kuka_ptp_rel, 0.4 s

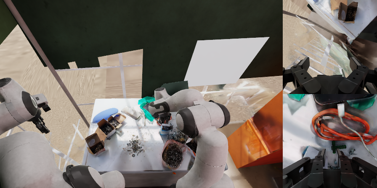R joints 5 28 6 -120 -13 124 -58, 478 -171 37, -34 -20 -92, 55 -83 -2, 22. L joints 21 -25 21 -128 9 104 43, 300 549 388, 0 0 -100, -77 -64 0, 85. Camera -90 60 1120, 63 -3 -77, -3 -100 2

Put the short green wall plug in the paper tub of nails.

R: PTP_REL {A1 -0.07, A2 0.06, A3 0.01, A4 0.01, A5 -0.10, A6 0.07, A7 -0.04}
R: GRIP(22.1)
